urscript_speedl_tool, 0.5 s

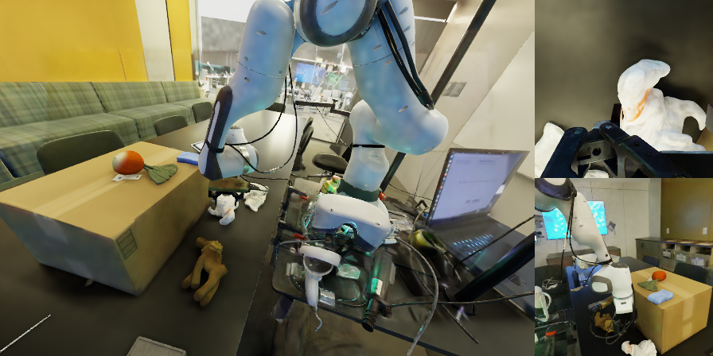R -106 512 578, -4 100 2, -99 -3 -13, 75. Camera 625, 8 52 85, 99 -15 0

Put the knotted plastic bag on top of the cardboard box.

speedl(in_tool([-0.004, 0.000, 0.002, 0.00, -0.01, 0.00]), a=5)
rq_move(30)
